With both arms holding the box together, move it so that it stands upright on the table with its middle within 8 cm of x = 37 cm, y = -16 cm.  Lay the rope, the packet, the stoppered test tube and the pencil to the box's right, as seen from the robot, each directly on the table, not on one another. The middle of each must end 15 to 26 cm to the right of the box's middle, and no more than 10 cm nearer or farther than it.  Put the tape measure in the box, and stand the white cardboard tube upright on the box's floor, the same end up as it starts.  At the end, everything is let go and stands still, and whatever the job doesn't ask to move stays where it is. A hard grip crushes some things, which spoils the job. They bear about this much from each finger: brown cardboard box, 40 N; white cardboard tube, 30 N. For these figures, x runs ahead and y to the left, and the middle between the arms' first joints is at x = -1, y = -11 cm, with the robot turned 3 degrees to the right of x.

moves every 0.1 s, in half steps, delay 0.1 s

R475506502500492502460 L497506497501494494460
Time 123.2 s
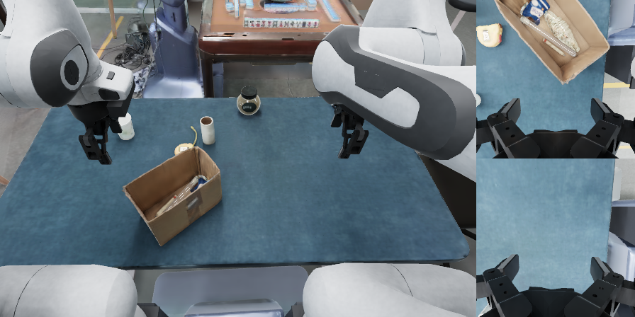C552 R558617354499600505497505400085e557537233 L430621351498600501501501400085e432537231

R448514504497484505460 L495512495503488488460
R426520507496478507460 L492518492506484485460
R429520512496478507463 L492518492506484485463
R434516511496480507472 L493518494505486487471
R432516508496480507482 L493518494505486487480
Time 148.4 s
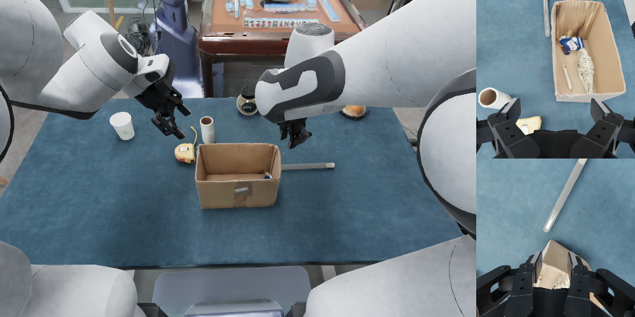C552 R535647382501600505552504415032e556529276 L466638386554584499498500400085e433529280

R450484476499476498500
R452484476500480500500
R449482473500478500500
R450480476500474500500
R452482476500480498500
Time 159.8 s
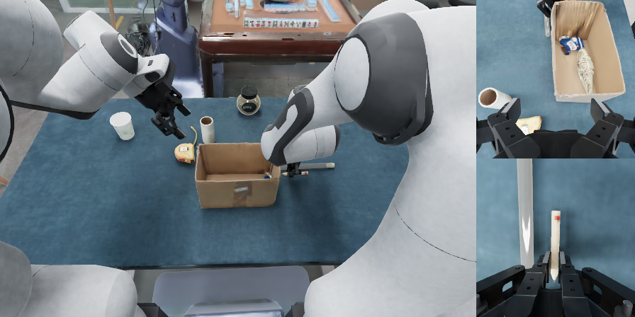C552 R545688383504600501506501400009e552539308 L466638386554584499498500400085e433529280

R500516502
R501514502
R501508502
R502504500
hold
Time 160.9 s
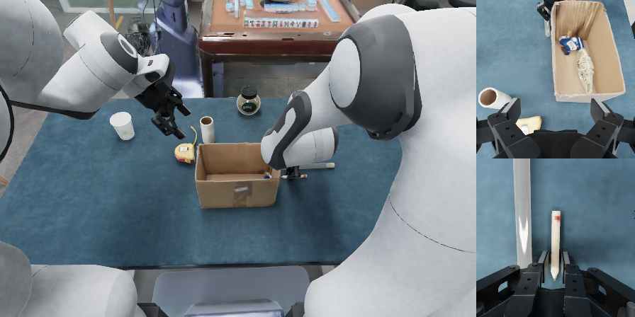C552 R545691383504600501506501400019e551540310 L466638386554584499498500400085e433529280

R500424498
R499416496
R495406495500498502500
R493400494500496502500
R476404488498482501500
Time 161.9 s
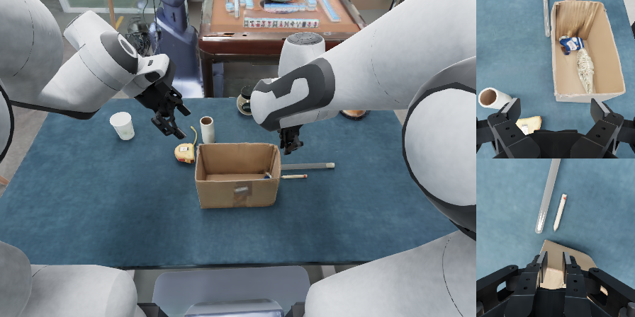C552 R534652379503600502533501406020e554529279 L466638386554584499498500400085e433529280

R447474479500464502500
R447474479500464502500
R447474479500466502500
R447476479498466501500
R446474479498466501500
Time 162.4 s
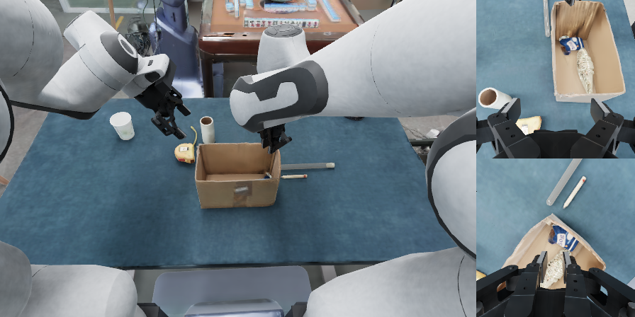C552 R521645374502600503562501422020e554529272 L466638386554584499498500400085e433529280

R451476482500468502500
R468484488500480502500
R476488488500484502500
R478490490498482500500
R470486489500482500500
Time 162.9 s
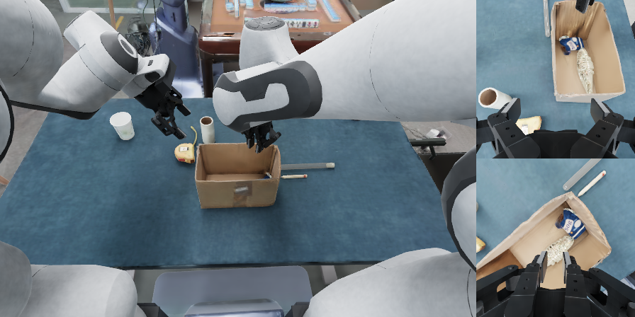C552 R512641371501600503578501438020e555529269 L466638386554584499498500400085e433529280

R476488490500486502500
R489494495500492502500
R491496494498494501500
R487496493498492500500
R483492494500490500500
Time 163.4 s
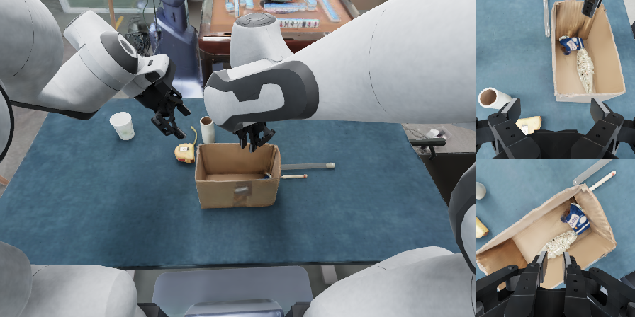C552 R507638369500600503584501446020e555529268 L466638386554584499498500400085e433529280

R485492494500490502500
R487494495500492502500
R491496496
R495498497
R497500497
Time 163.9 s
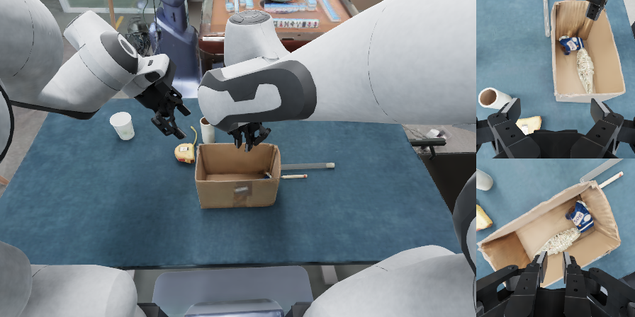C552 R504637368500600503587502451020e555529268 L466638386554584499498500400085e433529280

hold
hold
hold
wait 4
R492528498498494500540
R484556496494492499540
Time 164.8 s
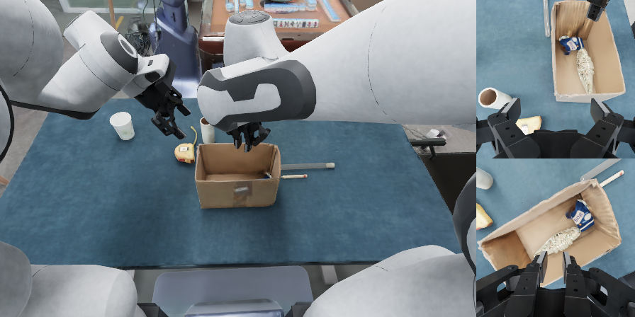C552 R504638368500600502588501453023e554529270 L466638386554584499498500400085e433529280

R478578499494492501540
R477576503496492501540
R479568501496492501540
R486544499496494499535
R491546502498496500526
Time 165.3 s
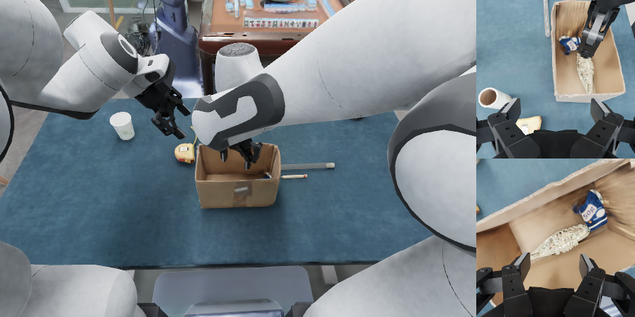C552 R499655367500600497591499458064e549530281 L466638386554584499498500400085e433529280

R495554503500498500517
R494576501500496500508
R494556501
R497546503
R501550502
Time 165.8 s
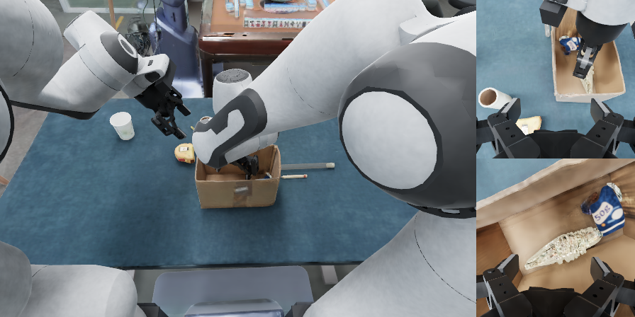C552 R497669367500600496592498461085e544533292 L466638386554584499498500400085e433529280

R502578500
R501554502
R499540504
R500542500
R501556496
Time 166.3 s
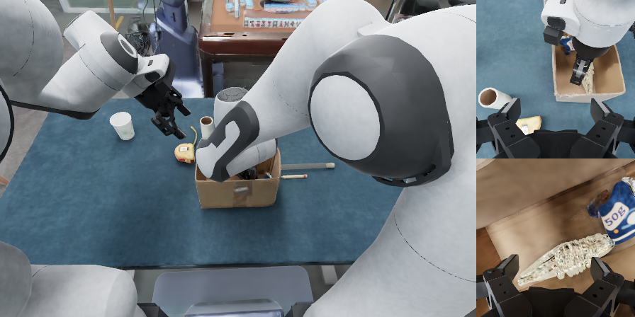C552 R498682366500600496592498461085e540536300 L466638386554584499498500400085e433529280

R500550500
R500516508
R496506509
R495504511504502501500
R495504513506502499500
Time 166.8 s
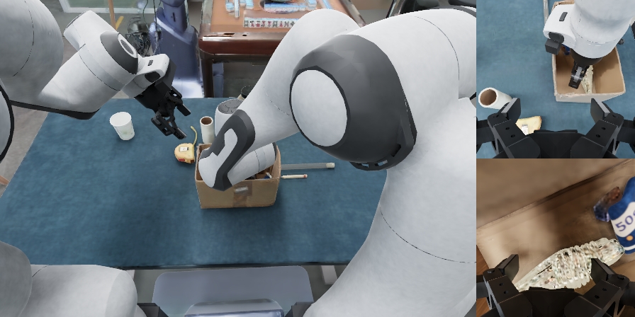C552 R497689367500600497592499460085e538540306 L466638386554584499498500400085e433529280

R494504515508502500500
R496504516508502500500
R496504517510502500500
R496504517510502500500
R494504515508502500500
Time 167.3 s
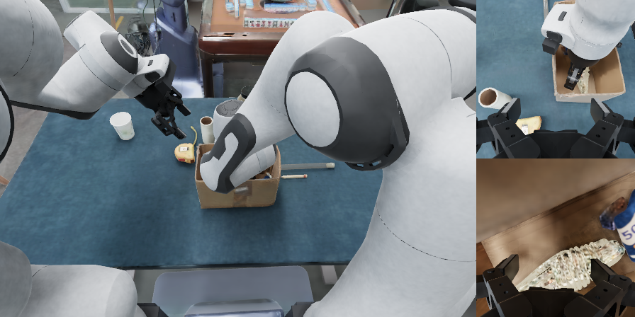C552 R496689371500600503591502459085e537540306 L466638386554584499498500400085e433529280

R496502516508502500500
R496502516508502500500
R497502514508502500500
R498500510
R498494508
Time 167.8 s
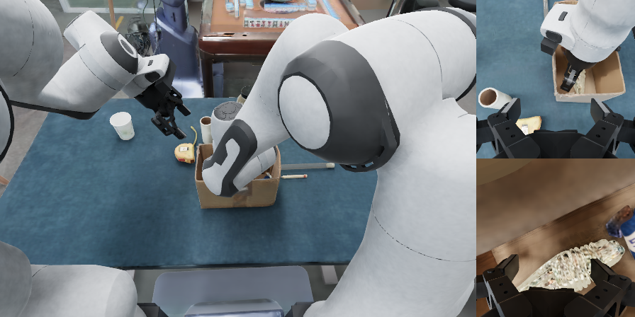C552 R495688374500600509590504458085e536540305 L466638386554584499498500400085e433529280

R502474500498500501500
R508454494
R514458485496502501500
R513480479494504499500
R509500480494502499500
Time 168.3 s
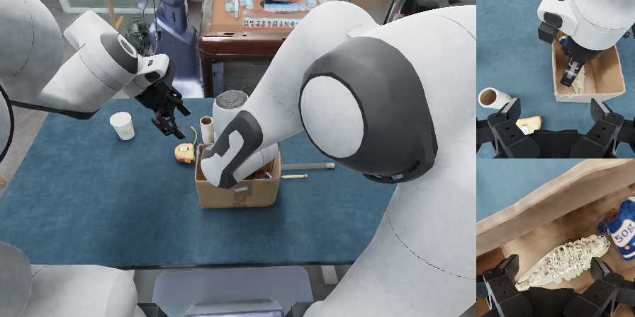C552 R497681373500600508590504456085e539537300 L466638386554584499498500400085e433529280

R507496489496502501500
R508490492
R511490488496500501500
R509494488
R507496489496502499500
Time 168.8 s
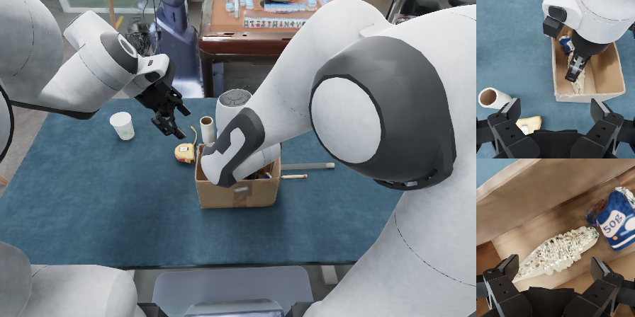C552 R499679369500600503589502455085e541535298 L466638386554584499498500400085e433529280

R503498495
hold
hold
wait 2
R498504501498506500500
R498510501496512501500
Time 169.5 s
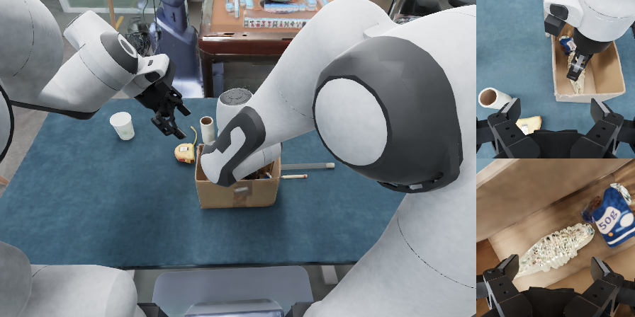C552 R499679368500600502589501453085e541535298 L466638386554584499498500400085e433529280

R495520503490518500500
R493528504488522499500
R493528504492516498500
R495526503498506500500
R500520498500502500500
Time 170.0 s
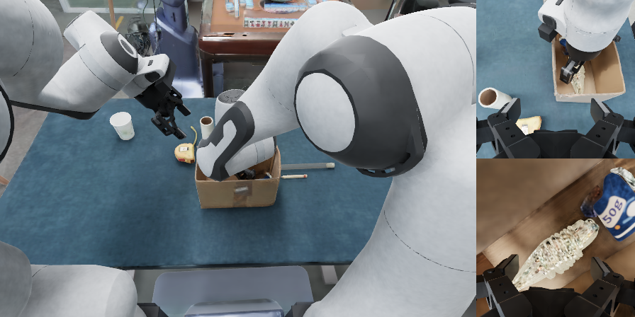C552 R498684369500600496581497441085e538538303 L466638386554584499498500400085e433529280

R500516500
R500514502
R500514502
R500516502
R500516502
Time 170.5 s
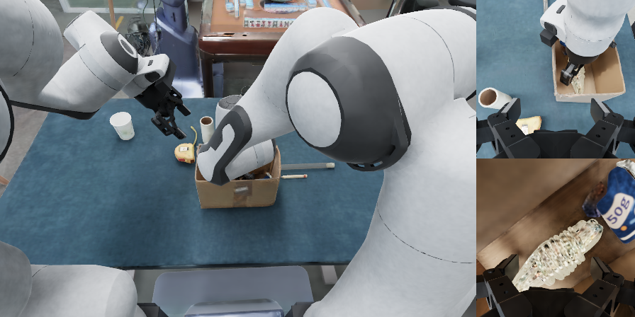C552 R498688369500600496580497441085e537540306 L466638386554584499498500400085e433529280

R500510502
R500504502
hold
hold
hold
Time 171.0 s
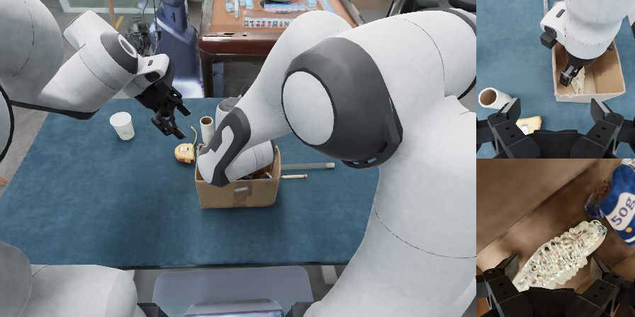C552 R498690369500600496580497441085e536541307 L466638386554584499498500400085e433529280

hold
R501498502502500499460
R501496504506500499460
R501496506510498500460
R501498504512496503460
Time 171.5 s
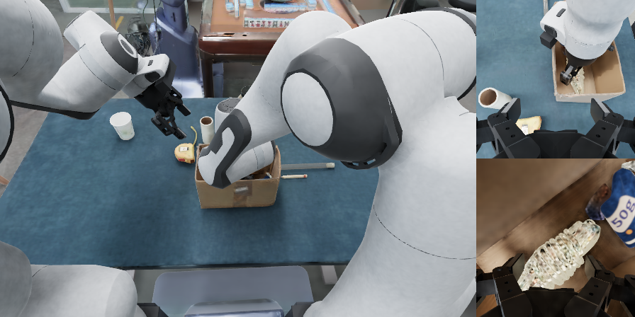C552 R498689370500600499581499441063e536540306 L466638386554584499498500400085e433529280

R501500504510498502460
R501502502508498500460
R501474502504498499460
R502446500502500500460
R502416499498502500460
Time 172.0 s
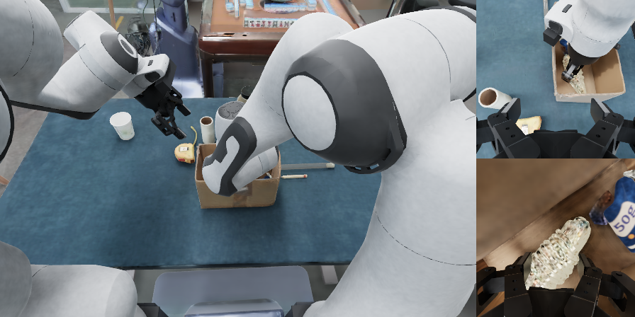C552 R498686371500600506582504443054e537539303 L466638386554584499498500400085e433529280

R503406497498502500460
R507410496498512500460
R513412497500524500460
R517424496500532500490
R517432496500534500490
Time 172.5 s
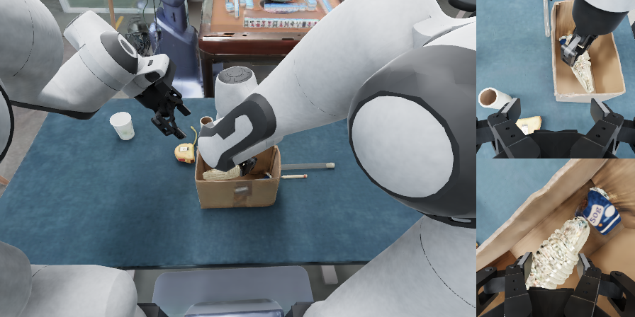C552 R499663371500600506573504432053e546531287 L466638386554584499498500400085e433529280

R517438496498536500490
R519434498498536500490
R515442497498530500490
R511454497500524500490
R505482497500512500490
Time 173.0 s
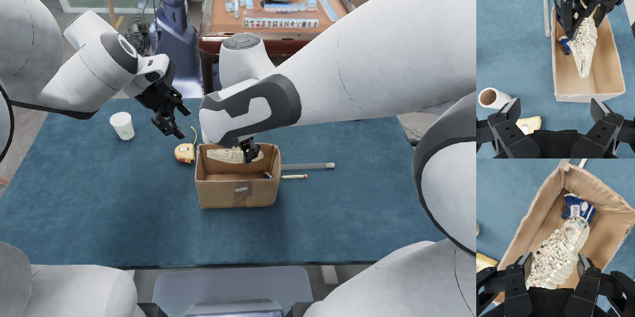C552 R504647371502600505549503413053e552529277 L466638386554584499498500400085e433529280

R500494498
hold
hold
hold
hold
R529500493
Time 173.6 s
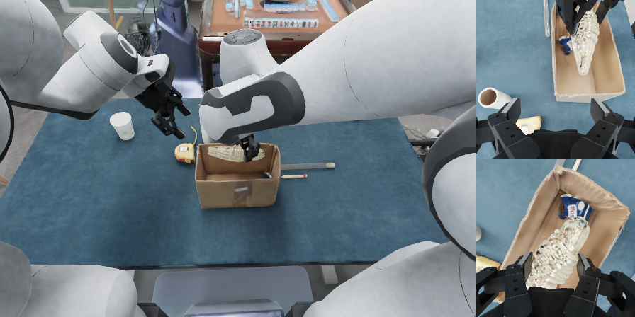C552 R504646371502600505547503412052e554529274 L466638386554584499498500400085e433529280

R555500485
R577498478
R573498479
R567500479500498500490
R540502487
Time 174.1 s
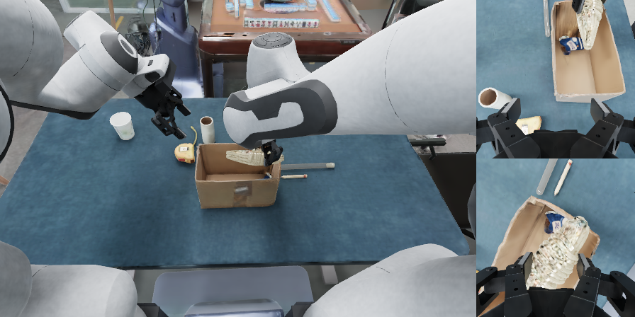C552 R519646367503600505547503412052e558529267 L466638386554584499498500400085e433529280

R544500488
R553498484
R576500477500498500490
R549498485
R540500487
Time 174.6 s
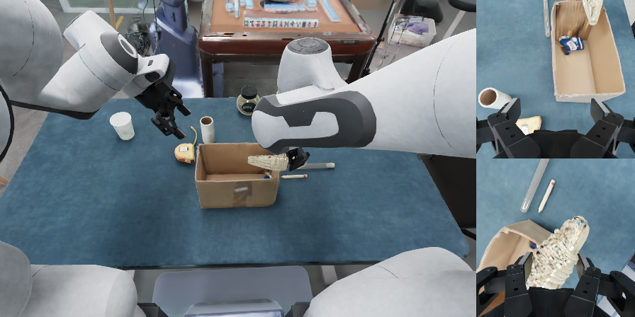C552 R533646363502600505548503412052e562529259 L466638386554584499498500400085e433529280

R551500486
R576500477
R549498483
R541500485
R549502485500498500490
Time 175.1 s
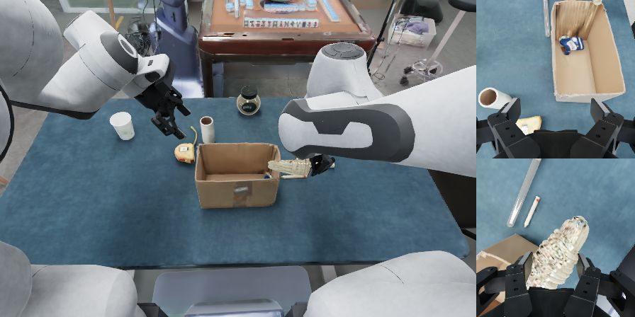C552 R546646359502600505548503412052e565531251 L466638386554584499498500400085e433529280

R575502479
R549500483
R531522489
R529544491
R544558488500498500490
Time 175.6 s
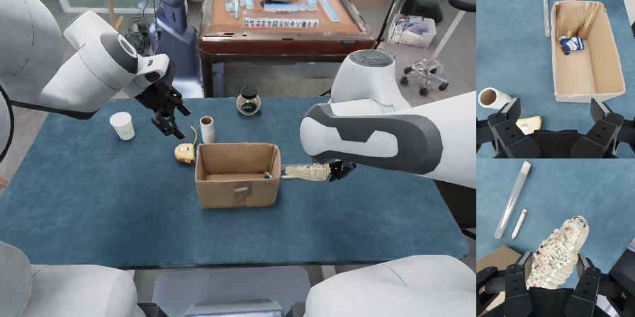C552 R558648356503600504548503413052e566532248 L466638386554584499498500400085e433529280

R529562493
R506566499
R495576503
R497550503
R499544504
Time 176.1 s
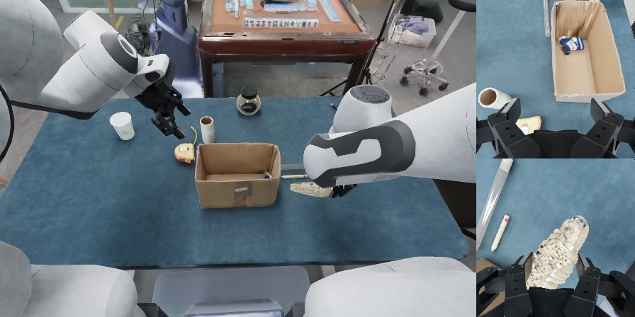C552 R563665354503600504549502413052e564529262 L466638386554584499498500400085e433529280

R500552502
R500574500
R498554501
R497536503
R500530502
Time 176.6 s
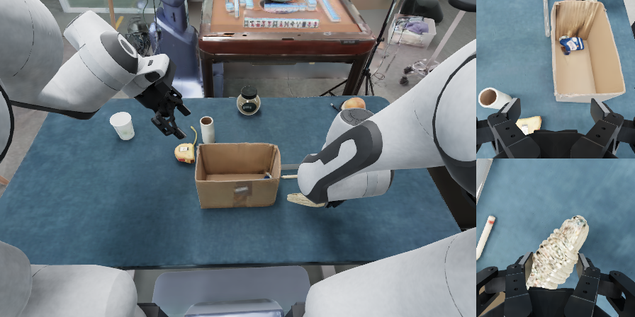C552 R563678354503600504549503413051e561529279 L466638386554584499498500400085e433529280

R500542500
R498536501
R497522503
R500512502
R502512500
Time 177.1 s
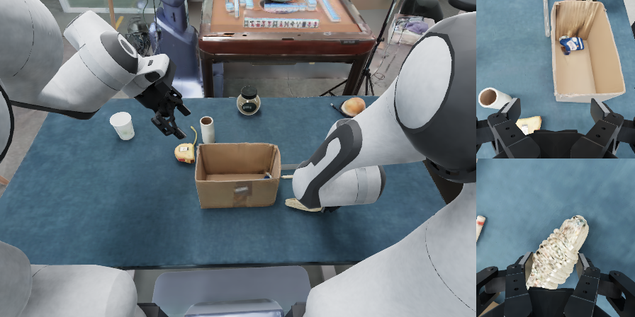C552 R563686354502600504549503413051e558531290 L466638386554584499498500400085e433529280

R500514500
R500516502
R498516501
R498514501
R500510500
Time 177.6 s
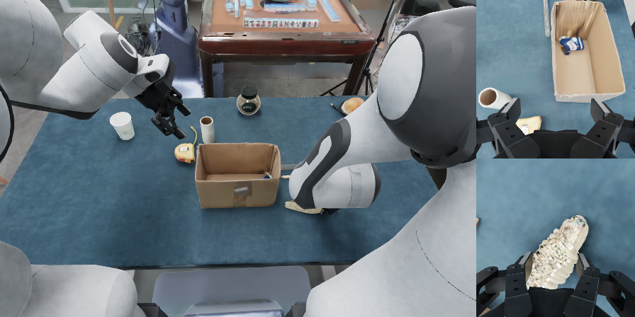C552 R563689354502600505549503413051e557532294 L466638386554584499498500400085e433529280

R500508500
R500504498
R500504498
R500504498
R500504498
R500504498
R500504498
R500504498
R500504498
R499504498
R499504498
R499504498
R499504498
R499504498500500500534
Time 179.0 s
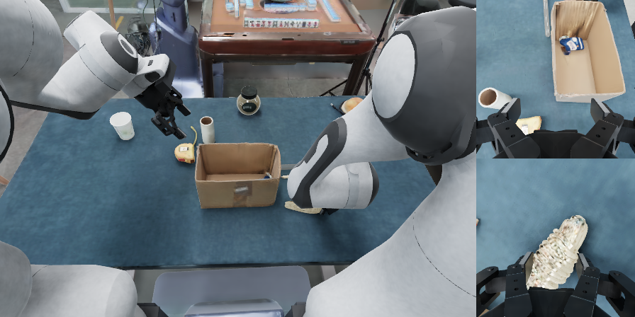C552 R563690355502600505549503413051e557533295 L466638386554584499498500400085e433529280

R499502498500500500534
R499480498500500500534
R500454500500500500527
R500428498500500502518
R501422496500500502509
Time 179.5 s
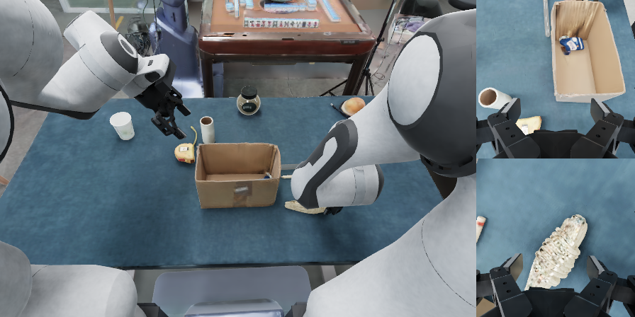C552 R562685355502600505549503413081e559531289 L466638386554584499498500400085e433529280

R501440496
R500442498
R500438498
R500422498
R501450496
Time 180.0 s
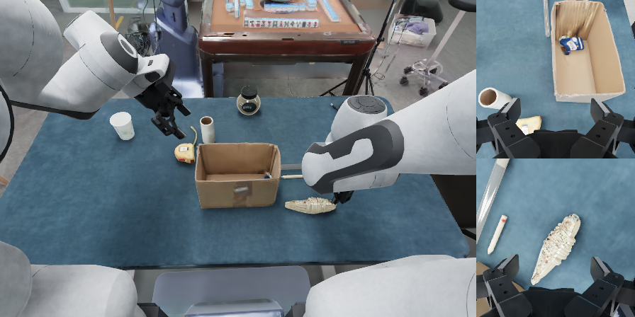C552 R563668355501600505549504413085e564529266 L466638386554584499498500400085e433529280

R490458498498504501500
R480454499497508503500
R473428502497508505500
R455446499496514509500
R437476497495520513500
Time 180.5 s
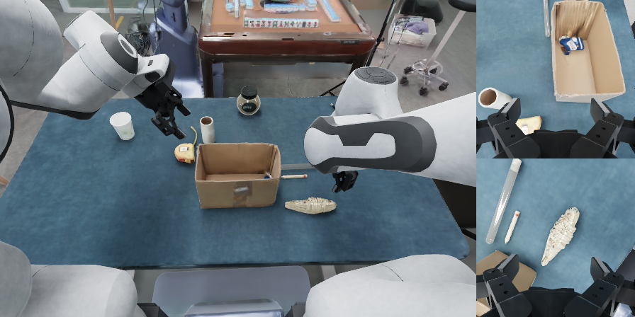C552 R559653355499600504544504410085e567531252 L466638386554584499498500400085e433529280

R434494500495518513500
R437494503495518513500 L508514500
R437496503492522515500 L518528500
R438500501493518513500 L520532501
R442500502495516511500 L524536502500502500500
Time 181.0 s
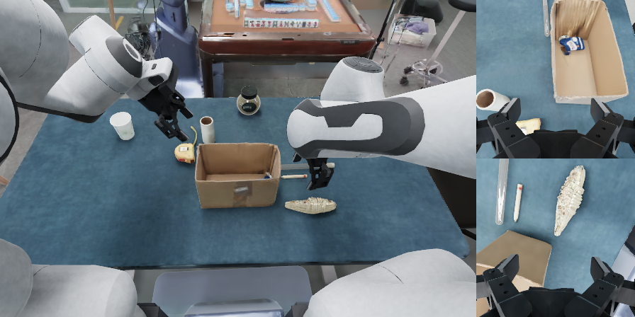C552 R542651355487599499527503404085e568531253 L468641385554584499498500400085e433530282

R452498503497516512500 L522534501
R454500501495514511500 L525538500
R460502503496512507500 L520532501501502502500
R476500505499508504500 L512516501
R481498502499506504500 L508512502
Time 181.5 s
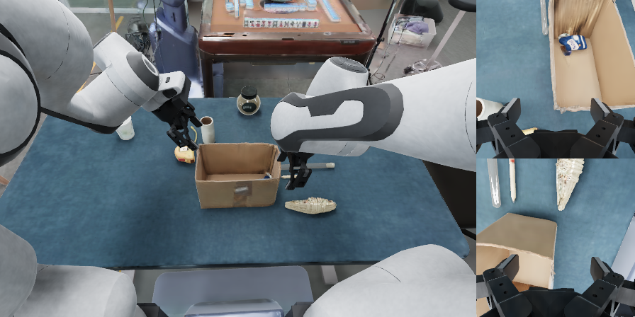C552 R531652356479598498514501401085e567530258 L474649385553585498497500400085e434531288

R482498498499506506500 L508512502
R480500499499506506500 L510514502
R481500502499506504500 L510512500
R483500502 L508510502
R483498502499504504500 L506512501
